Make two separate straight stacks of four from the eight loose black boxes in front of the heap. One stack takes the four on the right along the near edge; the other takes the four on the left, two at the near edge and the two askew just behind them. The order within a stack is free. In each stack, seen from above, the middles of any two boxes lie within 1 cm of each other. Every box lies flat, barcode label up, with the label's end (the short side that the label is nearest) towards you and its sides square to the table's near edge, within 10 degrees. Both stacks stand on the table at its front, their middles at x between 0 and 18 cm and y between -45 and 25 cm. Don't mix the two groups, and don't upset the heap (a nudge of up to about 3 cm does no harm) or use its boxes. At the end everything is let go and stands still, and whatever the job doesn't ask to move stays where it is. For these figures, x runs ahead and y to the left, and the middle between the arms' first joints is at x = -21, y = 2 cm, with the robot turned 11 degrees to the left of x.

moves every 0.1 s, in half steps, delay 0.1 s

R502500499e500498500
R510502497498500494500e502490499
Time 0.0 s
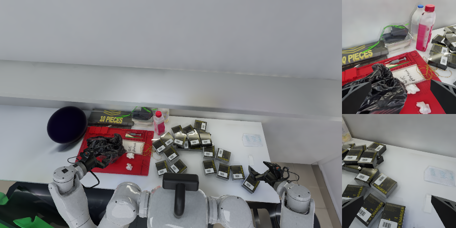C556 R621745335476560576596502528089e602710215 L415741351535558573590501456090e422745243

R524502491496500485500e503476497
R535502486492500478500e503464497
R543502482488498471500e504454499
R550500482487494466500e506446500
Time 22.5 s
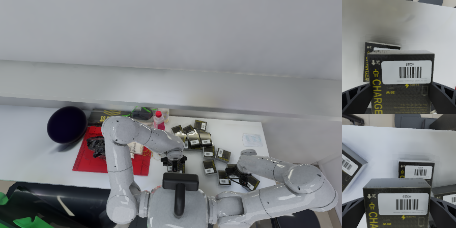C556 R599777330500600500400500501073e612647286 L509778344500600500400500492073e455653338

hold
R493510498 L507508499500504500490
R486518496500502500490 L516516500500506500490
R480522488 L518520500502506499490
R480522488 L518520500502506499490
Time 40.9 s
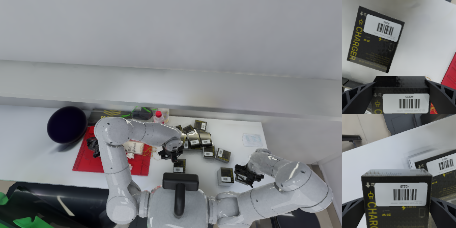C556 R607767327499600500406499533073e598636284 L506769352500600500403500475073e449651335

R457468508502478499490 L524466464500518500490
R488490502502494499490 L508488491501506502490
hold
hold
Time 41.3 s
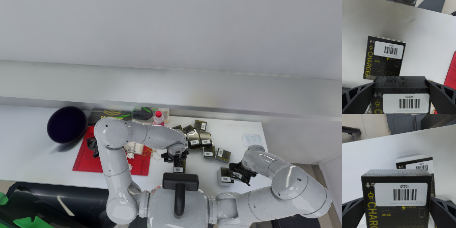C556 R600762329500600501402500522073e593633281 L510764346500600500401500485073e450647332

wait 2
L506506492500504500490
L511510485500508500490
R493508501499496498490 L512514480500510500490
R486516502499492498490 L513514478500510500490
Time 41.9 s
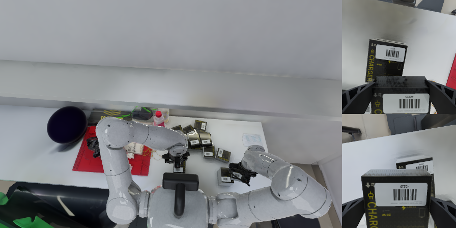C556 R600762329500600501402500521073e593633281 L511765345500600500401500489073e452647333

R479520500498492501490 L512514477500510500490
R479520500498492501490 L510516478500510500490
R480520501498490501490 L510516478500510500490
R480522501498490501490 L513514478498508501490
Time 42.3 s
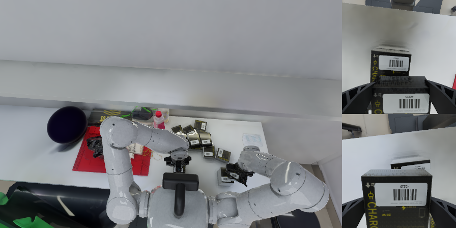C556 R597765329501600500401501517073e594634284 L514767341500600501400500495073e455648333

R480522501498492501490 L513514478497508500490
R479522500498492501490 L512514480499510498490
R479520500500490500490 L510514478500510500490
R480520498500490500490 L512514477500510500490
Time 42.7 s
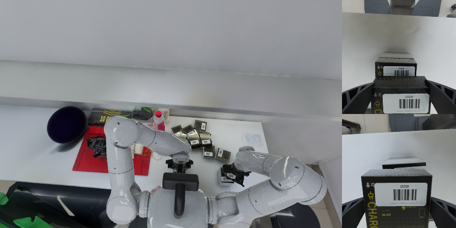C556 R593769330500600500401500511073e595636289 L516770337500600500400500501073e458649335

R485524497498494501490 L509518482500508500490
R489526499498496501490 L505522488
R494520500 L502520493
R498514501 L500516497
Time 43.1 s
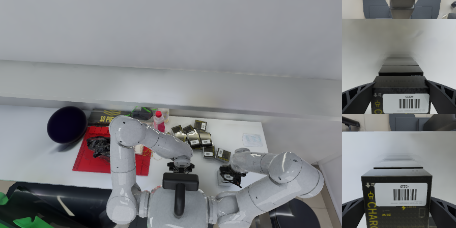C556 R590774330500600500400500506073e597638293 L518774334500600500400500506073e462651336

R500508503500498500517 L500508500500500500517
R500502503500498500517 L499504498500500500517
R500482503500500500514 L500484500500500500513
R501464502 L499464498
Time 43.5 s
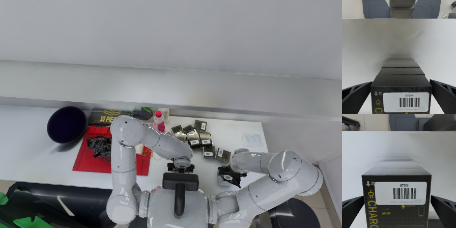C556 R590774330500600500400500506088e597638294 L518774334500600500400500506087e463651336

R501446502 L498444501
R503438497 L495436504
R510438499 L492434506
R516438497 L487436506
